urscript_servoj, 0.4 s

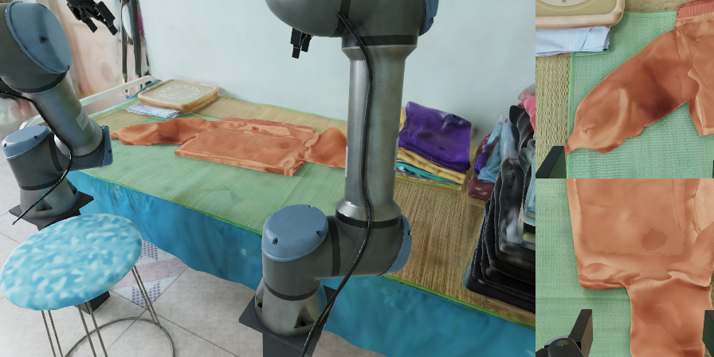R joints -58 -105 -69 -90 97 -61, 587 -143 377, 4 16 -99, 100 3 4, 71. L joints -45 -53 -111 -84 69 41, 376 446 423, 49 -1 -87, -2 -100 0, 88. Camera -453 -572 638, 75 39 -54, 46 -89 0
servoj([-1.0175, -1.8310, -1.1959, -1.5720, 1.6984, -1.0575]) # right
rq_move(49) # right
servoj([-0.7895, -0.9238, -1.9389, -1.4692, 1.2113, 0.7236]) # left
rq_move(0) # left

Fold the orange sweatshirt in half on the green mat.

servoj([-1.0338, -1.5506, -1.4961, -1.4841, 1.6114, -1.0307]) # right
rq_move(50) # right
